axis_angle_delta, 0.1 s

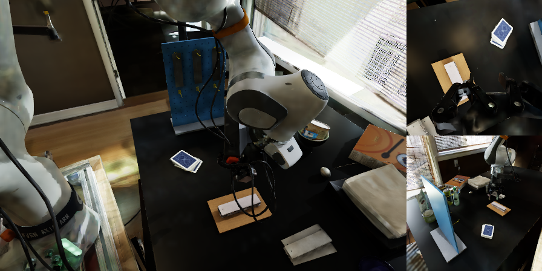R 456 -62 122, -16 38 -91, 55 80 24, 62. Camera 160 -400 626, 37 66 -65, 86 -51 -2

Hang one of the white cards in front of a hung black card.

position: -2.5 -2.7 -1.9; rotation: -0.62 -0.43 0.66 14.4; gripper: 6.2
